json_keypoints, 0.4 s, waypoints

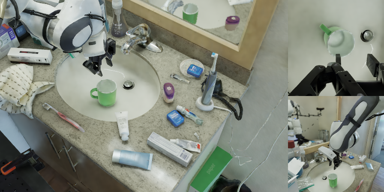R 585 134 54, 13 0 -99, 99 8 13, 50. Camera 132 -474 874, 44 41 -80, 68 -74 0
{"arm": {"points": [569.0, 134.1, 172.7, 550.6, 131.5, 49.1, 619.6, 137.0, 58.4]}}

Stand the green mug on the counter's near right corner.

{"arm": {"points": [562.6, 133.3, 143.1, 525.2, 130.8, 23.9, 594.5, 136.2, 22.3]}}
